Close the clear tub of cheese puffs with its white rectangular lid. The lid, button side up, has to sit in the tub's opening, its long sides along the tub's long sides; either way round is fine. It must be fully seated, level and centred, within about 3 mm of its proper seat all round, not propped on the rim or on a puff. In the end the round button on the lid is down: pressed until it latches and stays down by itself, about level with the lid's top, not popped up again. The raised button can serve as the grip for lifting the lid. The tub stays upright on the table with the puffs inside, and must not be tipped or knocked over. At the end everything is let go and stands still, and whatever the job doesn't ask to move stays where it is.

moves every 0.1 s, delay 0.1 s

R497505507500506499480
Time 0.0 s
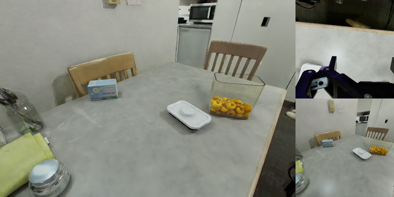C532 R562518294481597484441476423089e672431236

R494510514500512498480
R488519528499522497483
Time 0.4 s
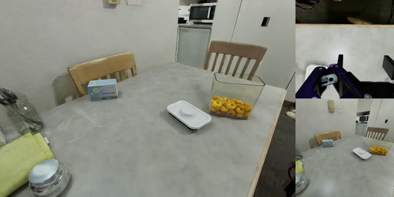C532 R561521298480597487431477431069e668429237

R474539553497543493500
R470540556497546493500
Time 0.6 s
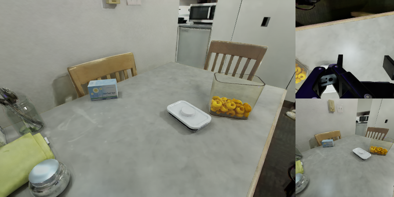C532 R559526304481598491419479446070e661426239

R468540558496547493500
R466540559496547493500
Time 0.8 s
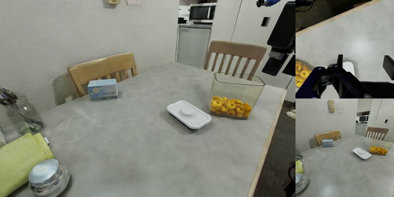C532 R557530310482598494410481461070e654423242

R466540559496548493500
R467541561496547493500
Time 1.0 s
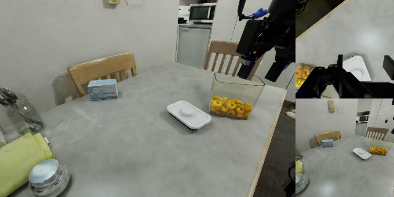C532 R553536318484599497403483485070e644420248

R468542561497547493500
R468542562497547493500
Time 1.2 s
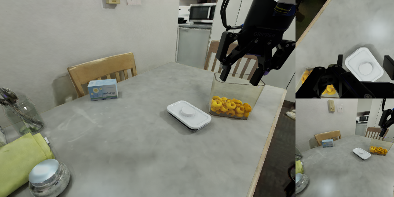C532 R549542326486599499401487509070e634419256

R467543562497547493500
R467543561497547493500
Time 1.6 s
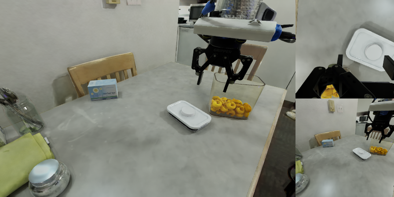C532 R541555344495600501420495559070e618424278

R475547548498533495500
R483543533499521496500
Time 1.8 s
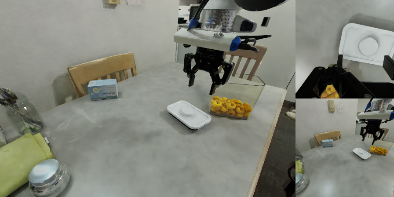C532 R537561352497600501434498575070e612428287

R487536522499511497500
R491522513500505498500
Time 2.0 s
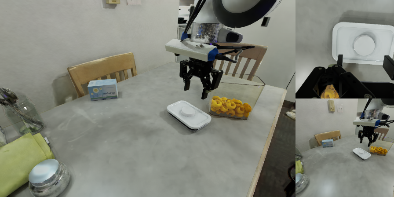C532 R535567356499600500441500581070e608431292

R493510509501503499500
R495502507
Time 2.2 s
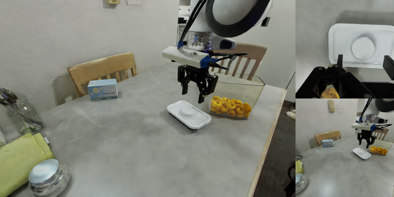C532 R534572357500600498444501583070e605435296

R497499506
R498498505
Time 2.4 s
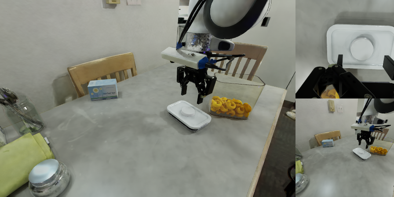C532 R534573358500600498444501583070e604435297

R499499504
R499499503
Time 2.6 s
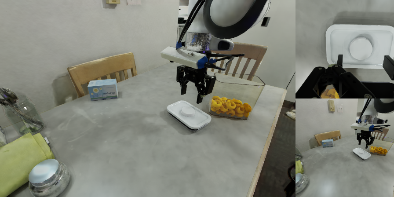C532 R533572358500600498445501583070e604435297

R499500502
hold
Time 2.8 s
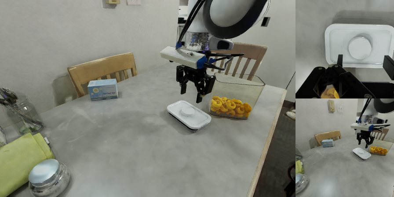C532 R533572359500600499445501583070e604435296

hold
hold
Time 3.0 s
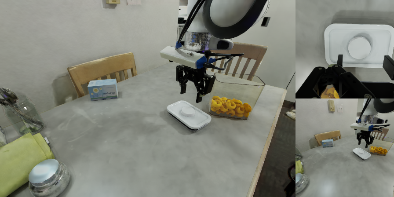C532 R533572359500600500445500584070e604435296

hold
R500509500
R500517501
R500528501500501500500
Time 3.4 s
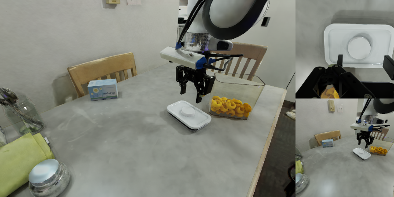C532 R533573359500600500445500584070e604436297

R500537500500502500500
R499539500
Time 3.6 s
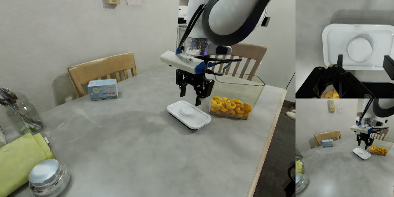C532 R533577359500600500445500584070e602437298

R499538500
R498529501
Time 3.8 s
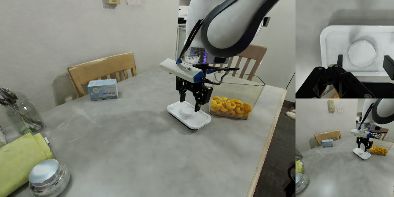C532 R534583359500600500446500584070e600440300

R498521502
R498511502
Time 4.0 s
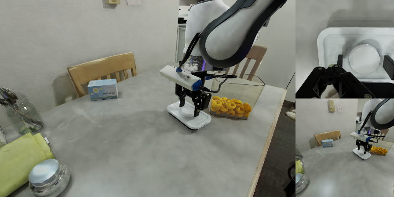C532 R534588359500600500446500584070e598443302

R498504502
hold
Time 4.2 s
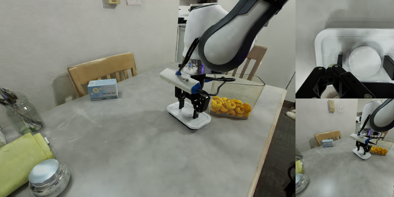C532 R533590359500600500446500584070e597444303

hold
hold
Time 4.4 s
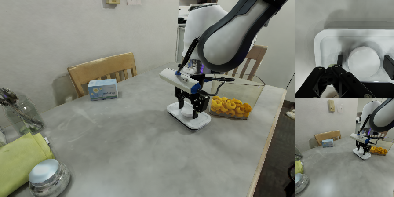C532 R533590359500600500446500584070e597444303

hold
R500500500500500500460
R500500500500500500460
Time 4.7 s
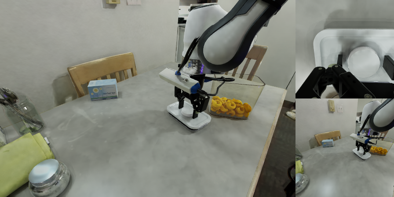C532 R533590359500600500446500584069e597444303

R501500499500500500460
R503499497499500500470
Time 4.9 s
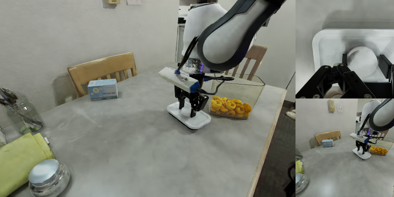C532 R532589360500600500446499584053e597444303

R505488496499500499477
R505476496499500499477
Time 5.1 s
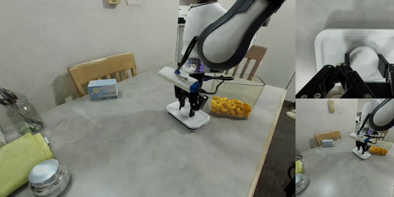C532 R532589360500600501446499584050e597444303

R505452496499500499477
R505429496
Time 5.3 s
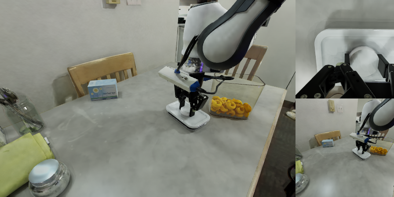C532 R532588360500600501446499584050e598443302

R505407495
R506395492
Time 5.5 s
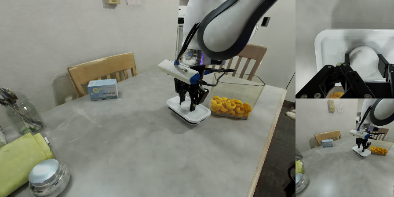C532 R532580361501600501446499584050e600440300

R517395493498494501490
R529400494497488501490
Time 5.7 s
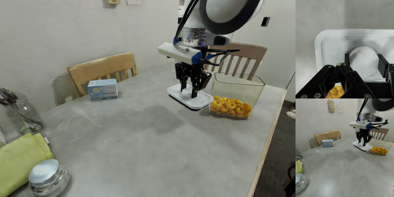C532 R532569363501600502447499585050e603435296

R553424502496476501490
R573447509496466501490
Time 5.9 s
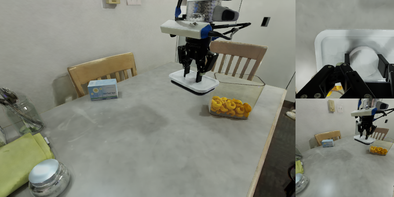C532 R535551364501600503441498581050e610429289

R588473514496459501490
R594490513496456501490
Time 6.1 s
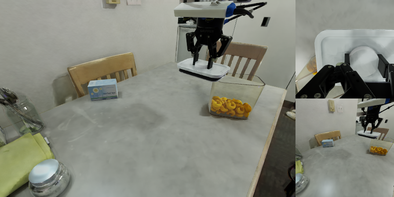C532 R545544368502600503428499569050e615426285

R586498509496458501490
R576499507497461502490
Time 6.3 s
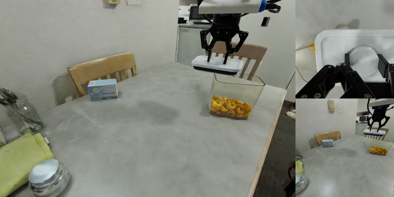C532 R560543373503600502415501552050e620425284

R555497502498473503490
R539495499499483504490
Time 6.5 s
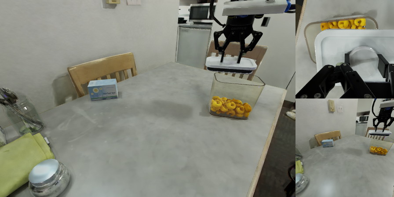C532 R572544376504600501407503536050e623424283

R520493494499491504490
R507493491499495505490
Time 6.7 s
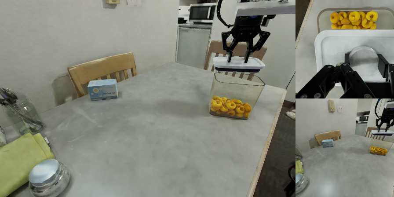C532 R579545378504600500404504529050e624424283

R500492489499497505490
R498492489500498504490
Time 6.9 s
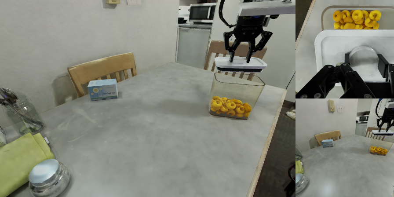C532 R580545378504600500404504528050e625423283

R499492490500498504490
R499492490500498504490
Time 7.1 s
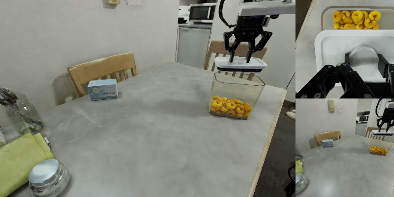C532 R580545378503600500404503527050e625423283

R499493490500498504490
R500494493
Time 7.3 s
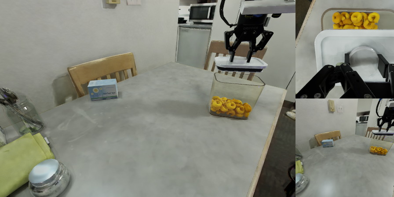C532 R579544377502600500404502526050e625423282

R501497496
hold
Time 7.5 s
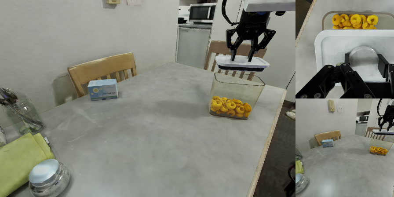C532 R579543376500600500403500525050e626422280

hold
R499502502
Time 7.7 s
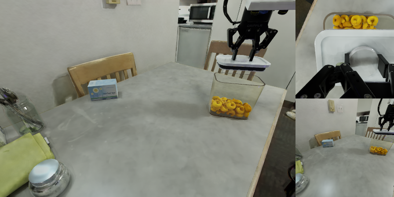C532 R580542375500600500403500525050e627422279

R499502502
R499502502
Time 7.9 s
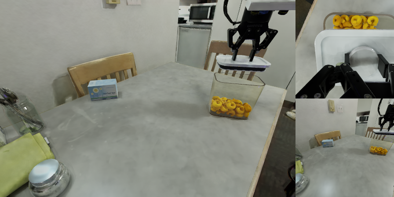C532 R580543375500600500403499525050e627422279

R499502502
R499502502
R499502502
R499502502
R499501502
R499501502
R499500502
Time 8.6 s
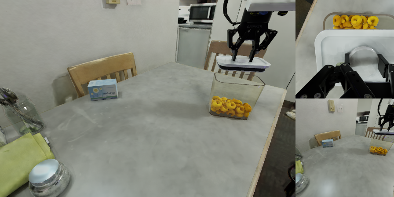C532 R580543375500600500403500525050e627422279

R499499502
R499499502
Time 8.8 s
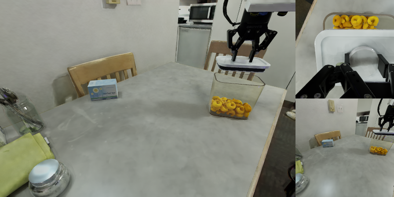C532 R580543375500600500403500525050e627422280

R499499502
hold
hold
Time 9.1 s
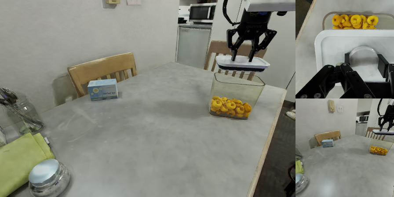C532 R579543376500600500403499525050e626422280

hold
hold
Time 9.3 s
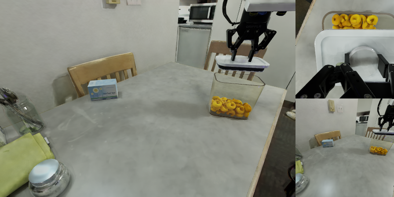C532 R579543376500600500403499525050e626422280

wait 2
R499502492499501499490
R498505485499502499490
R496510478
R496515473500503499490
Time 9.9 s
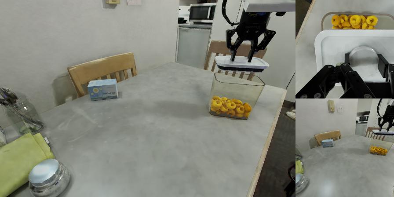C532 R579544375500600500403500525050e626422280

R498516477
R500515484
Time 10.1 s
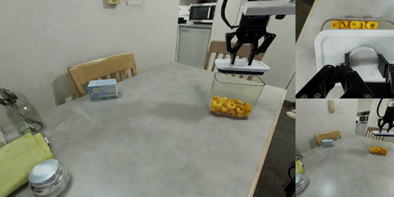C532 R578546372500600499403501526050e626422280

R502509490
R502505493
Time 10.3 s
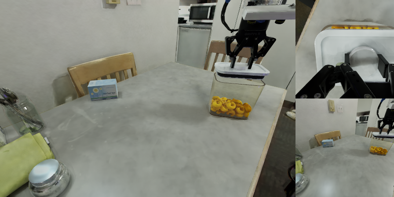C532 R577548370500600499404501527050e626422280

R502502495
R501501495
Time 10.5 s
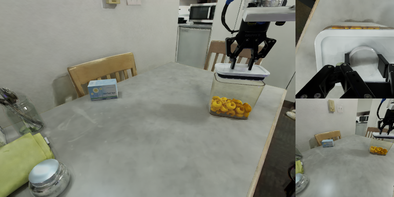C532 R578549370500600499404501527050e626422280

R501501495
R501501495
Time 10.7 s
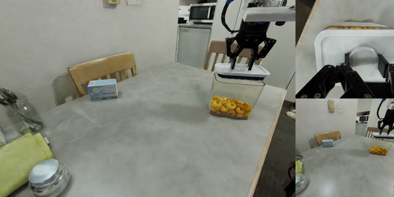C532 R578549370500600499404501527050e626422280

R502501495
R502499496
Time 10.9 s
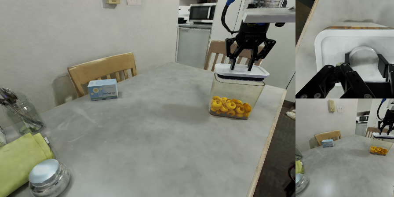C532 R577549369500600499404500528050e626422280

R503502497
R503504499
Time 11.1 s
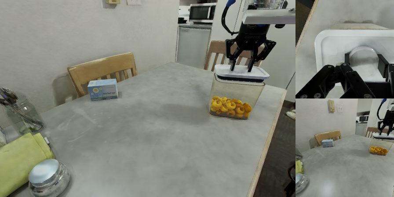C532 R577550369500600499404500528050e626422279

R503508500
R503510501
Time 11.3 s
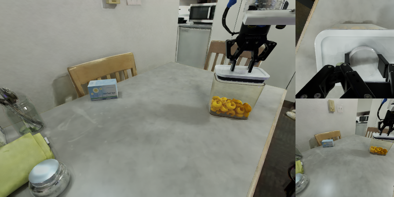C532 R577550368500600500404500528050e626422279

R502512502
R502513503
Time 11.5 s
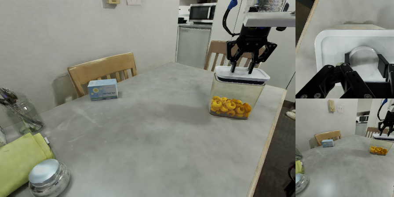C532 R578551368500600500404499528050e626422279

R501515503
R501518503
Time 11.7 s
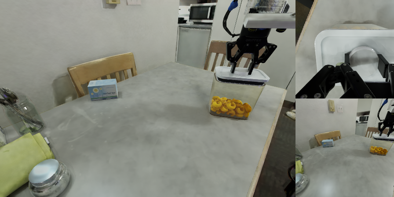C532 R578552368499600501404499528050e626422279

R501519502
R501519503
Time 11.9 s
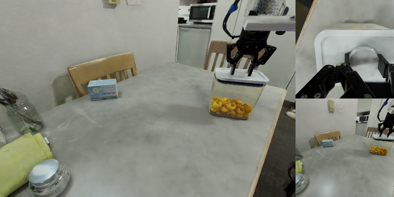C532 R578554368499600501404499528050e625422280

R501518503
R500517504
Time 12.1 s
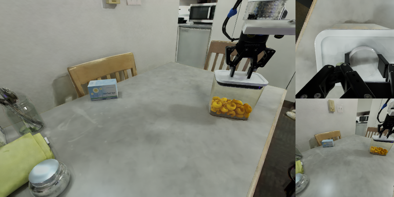C532 R578556368499600501404499528050e625423281

R500515504
R500515504
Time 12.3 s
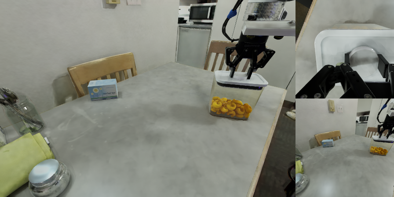C532 R578556368499600501404499528050e625423281

R500515504
R500515504
R500515504
R500515504
R500515504
R500515504
R500509504499500499520
R500503504499500499520
